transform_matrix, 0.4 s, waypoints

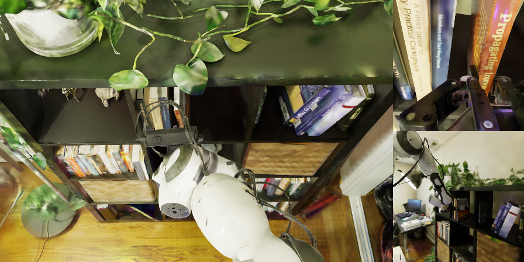R 623 132 474, 90 -7 -43, -2 -99 12, 17. Camera 76 118 1518, 45 -2 -89, -5 -100 0
matrix: 0.430 -0.019 0.903 0.623 0.099 -0.993 -0.067 0.132 0.897 0.118 -0.425 0.474; gripper: 0.017

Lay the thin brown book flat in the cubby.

matrix: 0.428 -0.030 0.903 0.621 0.493 -0.830 -0.261 0.077 0.757 0.558 -0.341 0.461; gripper: 0.000
